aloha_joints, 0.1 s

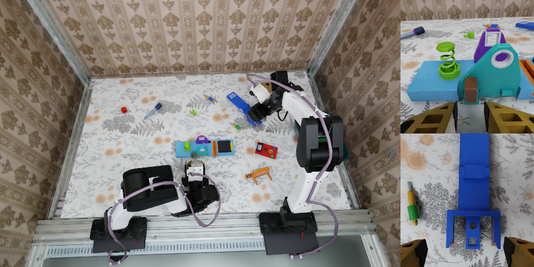R joints -1 110 81 -38 -15 -32, 442 -251 96, 37 26 -89, 59 -81 1, 67. L joints -79 120 35 46 -74 -36, 234 25 41, 98 2 -18, 2 -100 -1, 24. Camera -138 -9 939, 49 1 -87, -3 -100 -2
[-1.380, 2.094, 0.615, 0.809, -1.291, -0.637, 0.26, -0.010, 1.911, 1.412, -0.668, -0.258, -0.555, 0.72]

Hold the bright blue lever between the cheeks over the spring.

[-1.380, 2.094, 0.615, 0.809, -1.291, -0.637, 0.25, 0.018, 2.035, 1.542, -0.746, -0.204, -0.524, 0.72]
